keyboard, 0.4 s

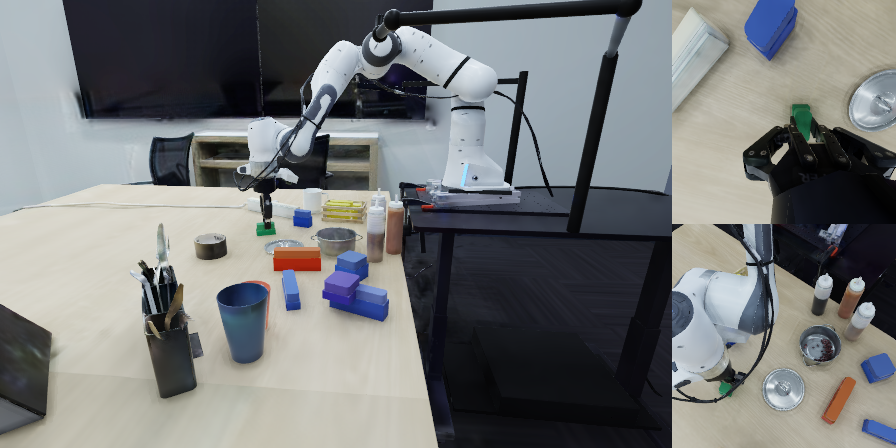R -233 395 1198, 1 100 0, 30 0 -95, 28. Camera 430, 0 31 95, 100 0 0

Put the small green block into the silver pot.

> x28
